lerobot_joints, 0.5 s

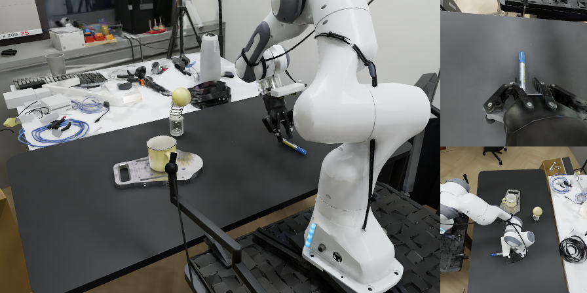R joints -23 46 2 -94 -15 110 -18, 487 -248 30, -54 -4 -84, -10 99 1, 44. Camera -427 556 683, 75 -43 -50, -50 -87 0
{"j1.pos": -23.2, "j2.pos": 46.1, "j3.pos": 2.4, "j4.pos": -93.5, "j5.pos": -15.4, "j6.pos": 109.9, "j7.pos": -18.1, "grip.pos": 50}

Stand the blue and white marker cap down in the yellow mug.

{"j1.pos": -23.0, "j2.pos": 47.7, "j3.pos": 2.3, "j4.pos": -92.1, "j5.pos": -16.0, "j6.pos": 110.7, "j7.pos": -17.7, "grip.pos": 0}
